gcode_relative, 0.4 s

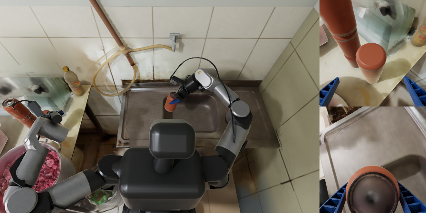R 481 -73 324, 2 58 -82, 91 -35 -22, 73. L 277 593 428, 54 57 -62, 73 -68 1, 100. Camera -190 9 1264, 55 0 -84, 0 -100 0

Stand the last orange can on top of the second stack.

T1 G91 G1 X-3.2 Y8.6 Z1.8 A-0.2 B-0.1 C0.9 S50.0
T2 G91 G1 X0.0 Y0.0 Z0.0 A0.0 B0.0 C0.0 S100.8
